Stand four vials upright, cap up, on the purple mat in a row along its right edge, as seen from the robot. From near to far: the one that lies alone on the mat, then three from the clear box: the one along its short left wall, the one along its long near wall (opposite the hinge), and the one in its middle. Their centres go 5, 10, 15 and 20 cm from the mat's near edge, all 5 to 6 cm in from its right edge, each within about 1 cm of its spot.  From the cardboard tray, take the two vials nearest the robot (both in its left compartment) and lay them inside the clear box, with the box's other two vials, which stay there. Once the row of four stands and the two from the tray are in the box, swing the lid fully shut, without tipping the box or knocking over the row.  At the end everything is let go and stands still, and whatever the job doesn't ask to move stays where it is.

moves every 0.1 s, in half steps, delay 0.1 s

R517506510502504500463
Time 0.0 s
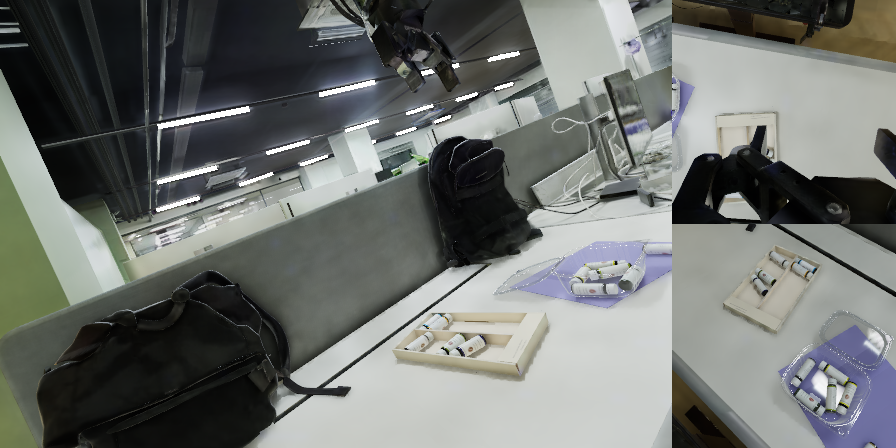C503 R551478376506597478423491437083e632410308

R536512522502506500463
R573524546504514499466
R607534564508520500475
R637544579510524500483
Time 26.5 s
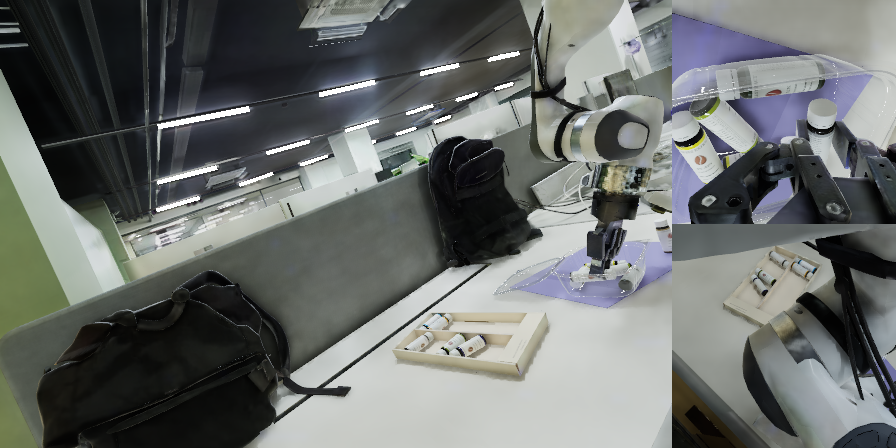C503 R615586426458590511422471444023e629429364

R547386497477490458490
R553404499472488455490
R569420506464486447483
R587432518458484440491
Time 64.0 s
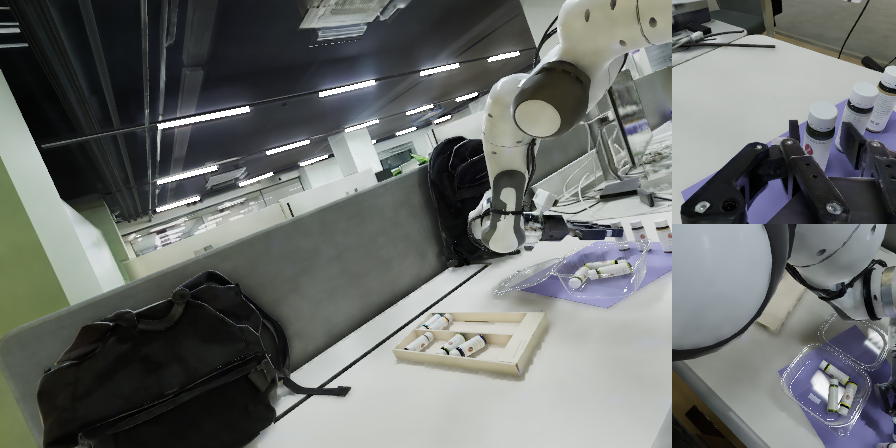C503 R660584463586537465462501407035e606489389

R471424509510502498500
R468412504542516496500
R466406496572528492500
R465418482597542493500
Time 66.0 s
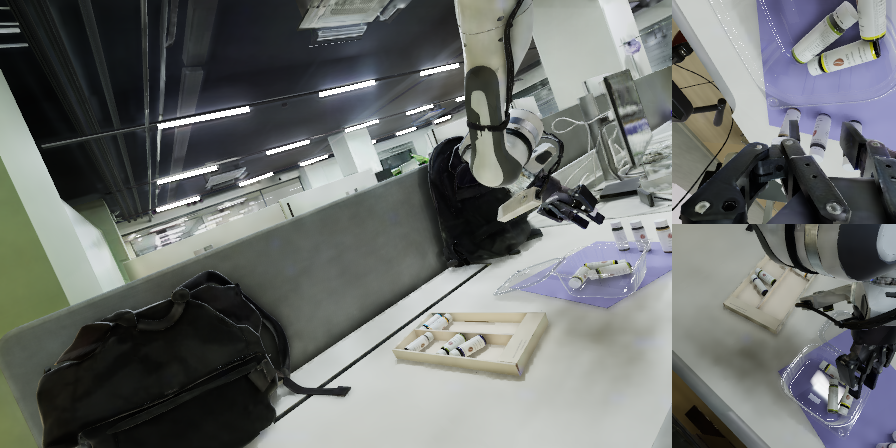C503 R633568442552585487486523596035e592438358

R462546472568602493500
R472542488555580490500
R485536506543558489500
R496522524529532491500
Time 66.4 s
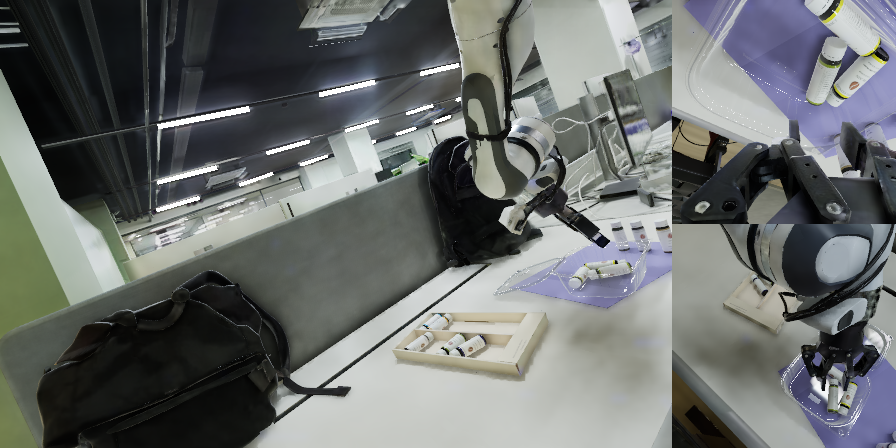C503 R627576432547587487534495594035e587438353

R502508534519516493500
R506496540516508496500
R504492542512504497500
R502490541512502497500
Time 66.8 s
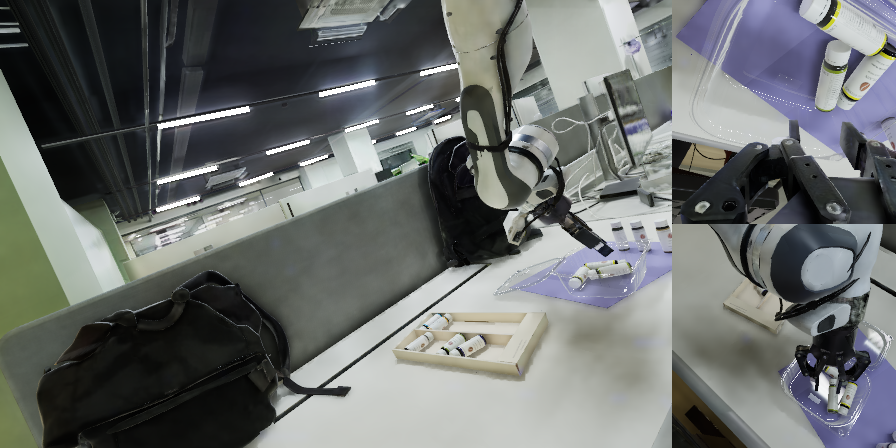C503 R626579431548587488544489589035e584441353

R499492539510500498500
R498494535508498498500
R498498527
R500500516
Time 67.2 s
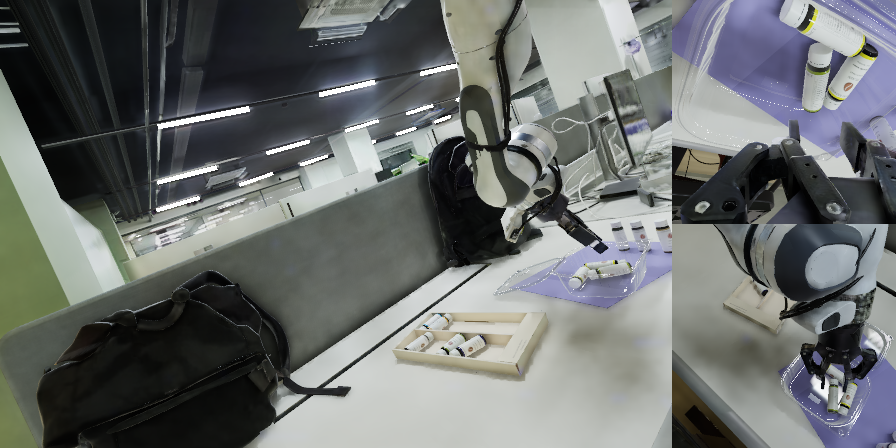C503 R627578435548587491544485589035e583441353

R500502508
hold
hold
hold
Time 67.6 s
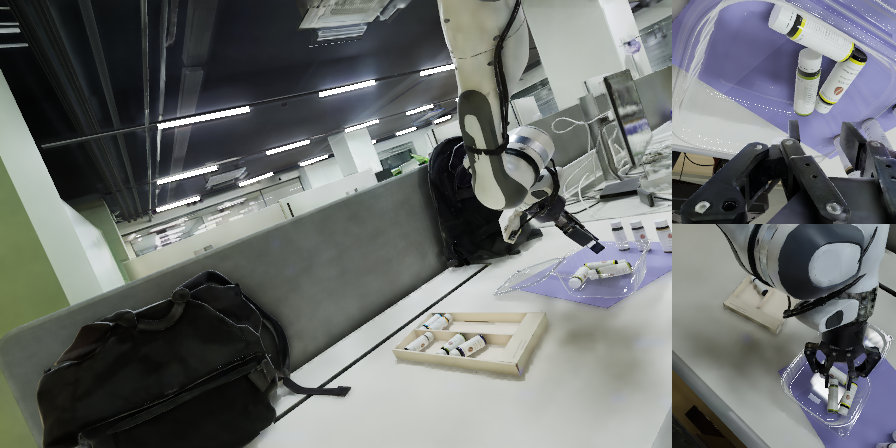C503 R627578436549587492543484589035e582443354

hold
R499498496
R499498496
R499498496
R499498496
R499498496
R499498496
R499498496
R499498496
R499498496
R499498496
R499498496
R496518501
R491536506
R488558509
R491578515
R500580516
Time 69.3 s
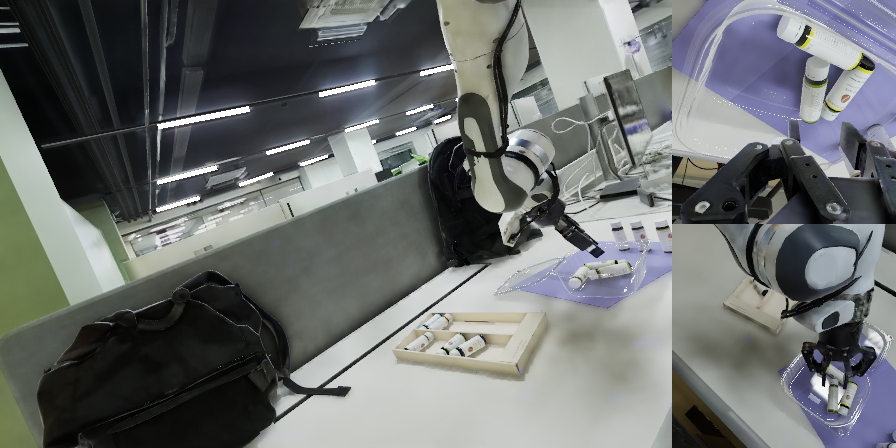C503 R625581435547588491544485589035e582444354

R509574518
R510562516
R510554516
R508544515
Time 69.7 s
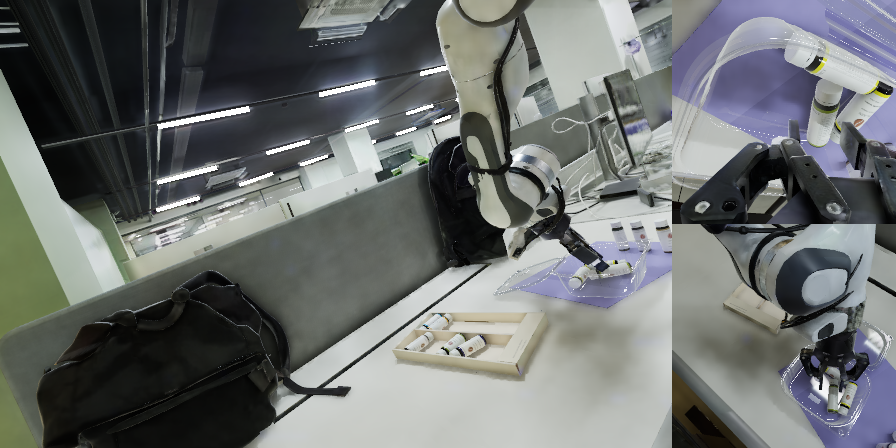C503 R625589435548587491543485589035e580449357

R505538513
R505532513
R503530512
R503528512
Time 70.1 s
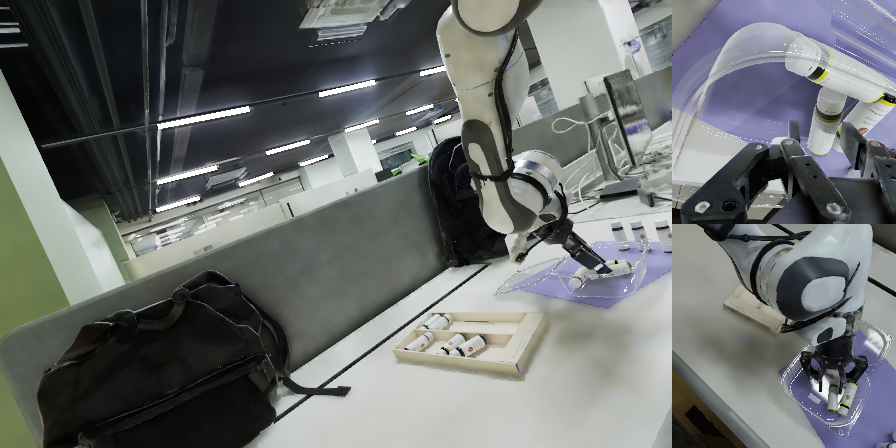C503 R625591436548587492543485589035e580451359

R503526512
R503524512
R503524512
R505520511
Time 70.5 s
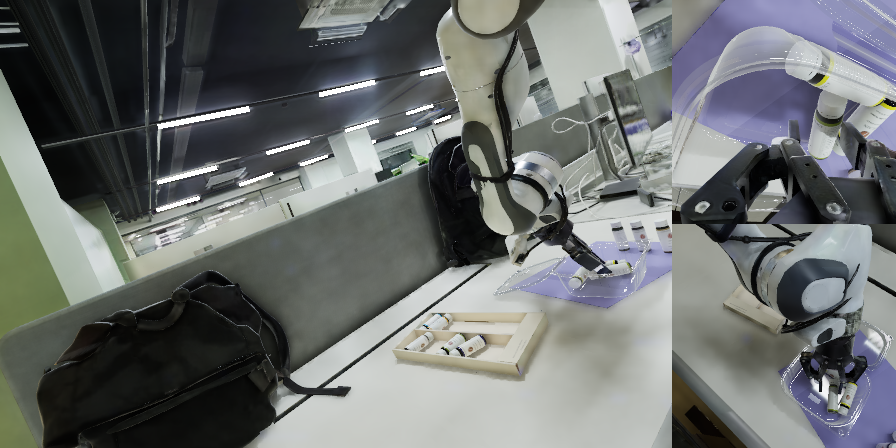C503 R625592436548587492543485589035e580452359

R504516507
R501510504
hold
hold
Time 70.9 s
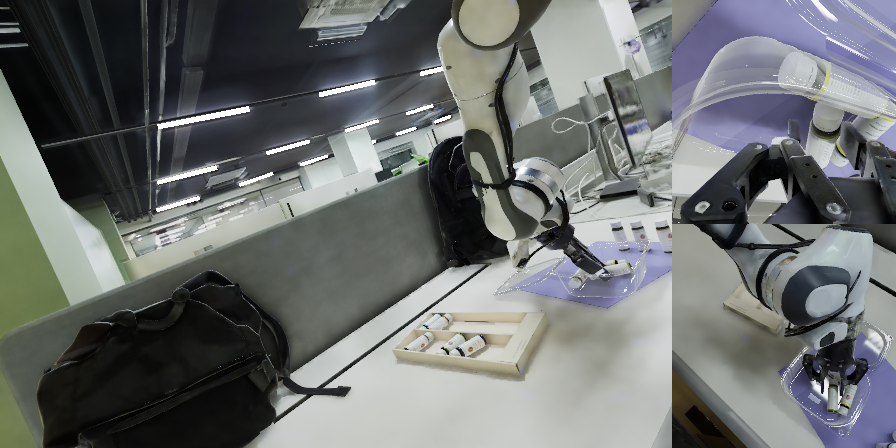C503 R626595437549587491543484589035e580454361

R498494499
R500494498
R501494496
R501494496
R501494496
R501494496
R501494496
R501494496
R499496496
R499496496
R499496494
R499496494
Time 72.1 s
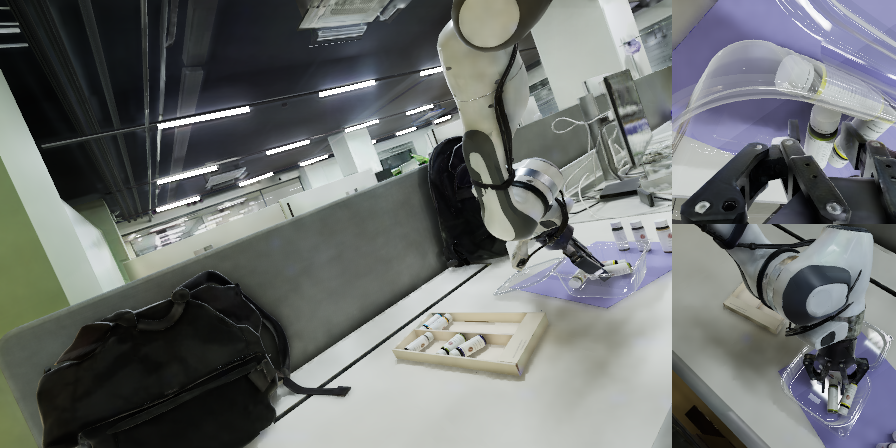C503 R626595438549587492543484589035e580454361

R499498496
hold
hold
hold
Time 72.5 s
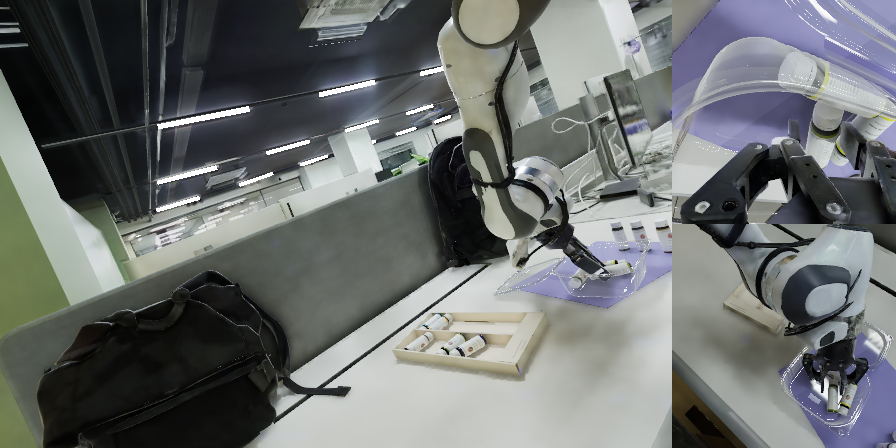C503 R626594437548587492544485589035e580454361

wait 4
R502500501500500498465
R502500501500500498465
R502500500500500498468
R502502500500500498476
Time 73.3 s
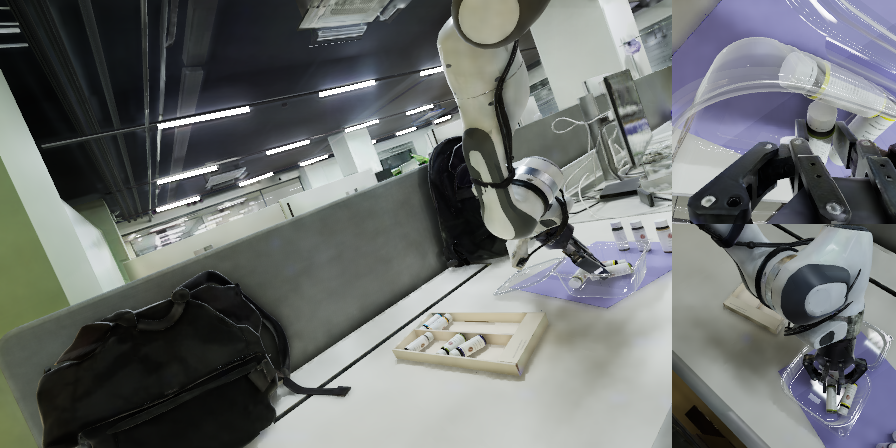C503 R626594437548587492544484589024e580454361

R502502500500500498477
R502502500500500498477
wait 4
R499480502
R497458503
R494428510483472496490
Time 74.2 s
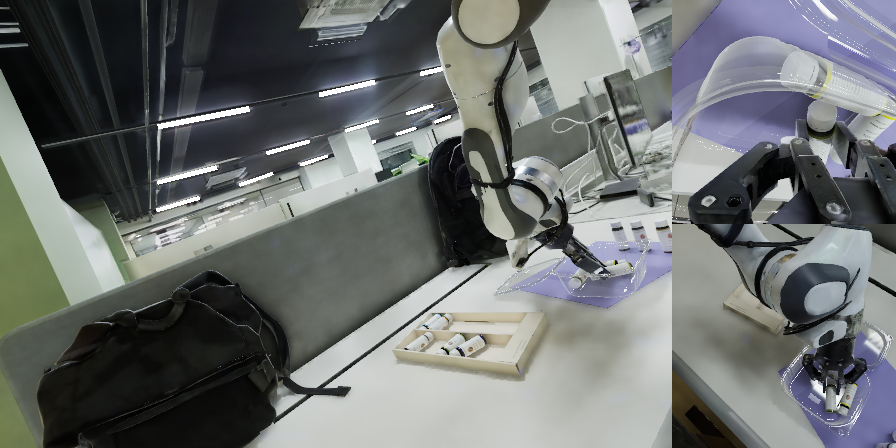C503 R626593437549587491544484589023e579453360

R493404514466446494490
R498402525447422495490
R506408533435410494490
R519424543424406494490
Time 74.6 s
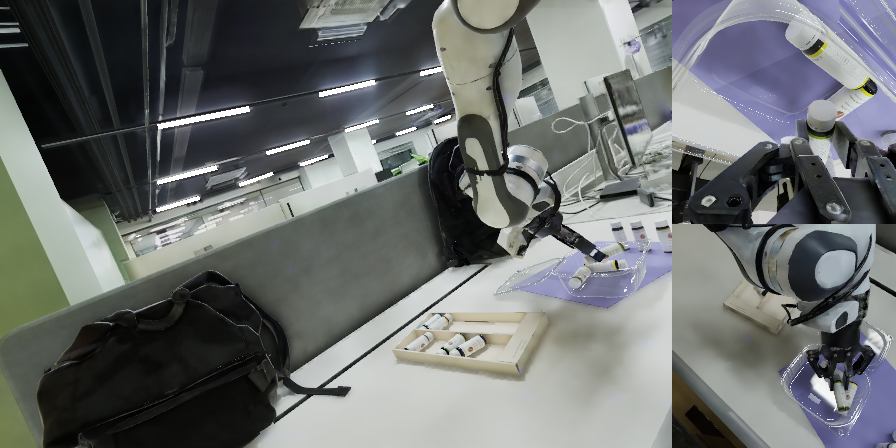C503 R627583439557582491518498598023e580450358

R529440551420406493490
R534456555414408494490
R535466559412408495490
R538474563408410496490
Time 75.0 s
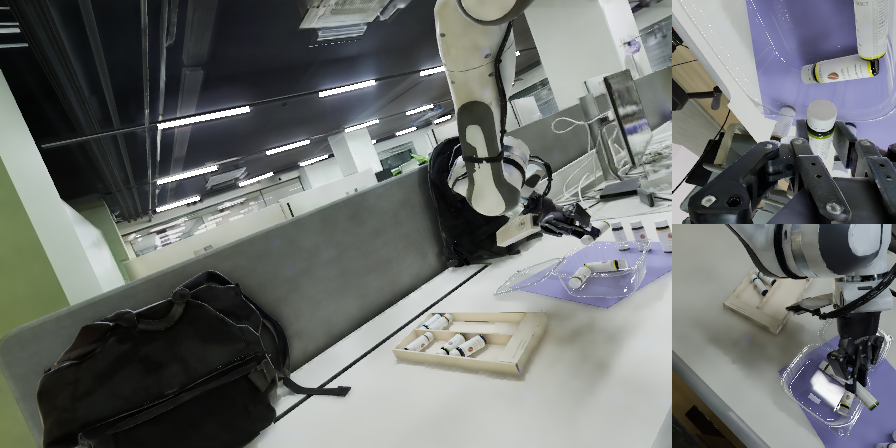C503 R632573445567573489474537589023e584448360

R539480567404412495490
R542488568402416495490
R542494570400418494490
R544502571396420495490
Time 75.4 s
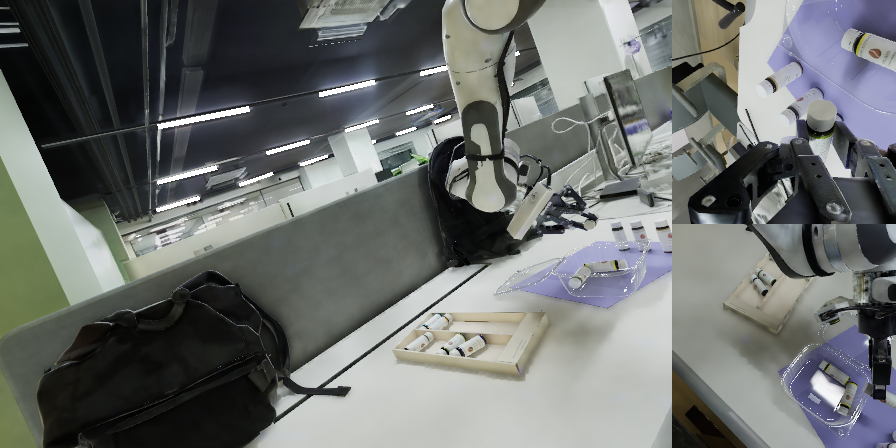C503 R638569452575565488446571544023e589450367

R544506571394422495490
R544512571392426498490
R544516571391428500490
R544522571389430501490
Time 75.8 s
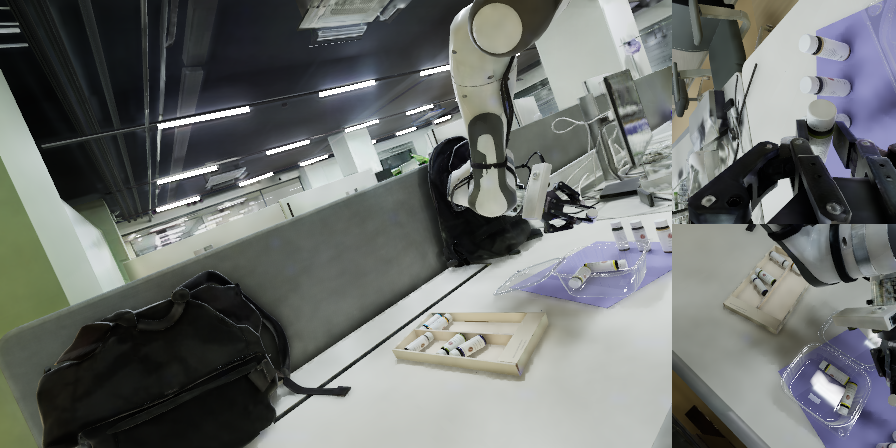C503 R646567460582555486443580481023e593457374

R544524569387434503490
R541532566386436507490
R539538565385436512490
R532548556390440515490
